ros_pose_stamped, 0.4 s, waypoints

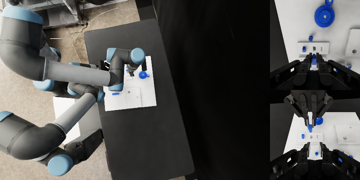R 418 220 115, 71 -10 -70, -15 -99 0, 24. L 523 221 96, -19 3 -98, -15 -99 0, 11. Camera 500 -19 1081, 2 9 -100, 97 -25 0
right_pose: {position: {x: 0.4181, y: 0.2197, z: 0.1146}, orientation: {x: 0.920, y: -0.068, z: 0.386, w: 0.027}}
right_gripper: {position: 0.0244}
left_pose: {position: {x: 0.5227, y: 0.2206, z: 0.0959}, orientation: {x: -0.993, y: 0.074, z: 0.095, w: 0.009}}
left_gripper: {position: 0.0113}

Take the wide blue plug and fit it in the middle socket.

right_pose: {position: {x: 0.4071, y: 0.2162, z: 0.1183}, orientation: {x: 0.920, y: -0.067, z: 0.385, w: 0.028}}
right_gripper: {position: 0.0242}
left_pose: {position: {x: 0.5227, y: 0.2206, z: 0.0960}, orientation: {x: -0.993, y: 0.075, z: 0.096, w: 0.008}}
left_gripper: {position: 0.0000}
